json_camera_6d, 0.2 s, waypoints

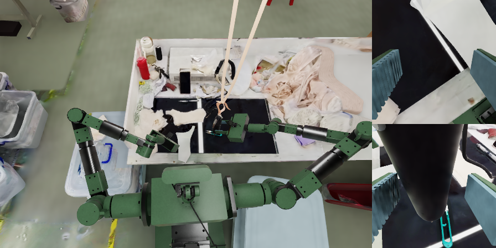R 188 16 1139, -81 -2 59, 35 -82 45, 60. L -88 108 1177, 24 16 96, 82 49 -29, 64. Camera 1159, -1 -48 -88
{"right": {"position": [0.188, 0.016, 1.139], "rotation": [-0.477, -0.569, -0.670, 0.352, -0.822, 0.447], "gripper": 0.060}, "left": {"position": [-0.088, 0.108, 1.177], "rotation": [0.518, -0.855, 0.014, 0.821, 0.493, -0.287], "gripper": 0.064}}

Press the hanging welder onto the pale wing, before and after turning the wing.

{"right": {"position": [0.214, 0.022, 1.128], "rotation": [-0.478, -0.568, -0.670, 0.352, -0.823, 0.447], "gripper": 0.074}, "left": {"position": [-0.088, 0.108, 1.177], "rotation": [0.518, -0.855, 0.013, 0.821, 0.493, -0.287], "gripper": 0.064}}
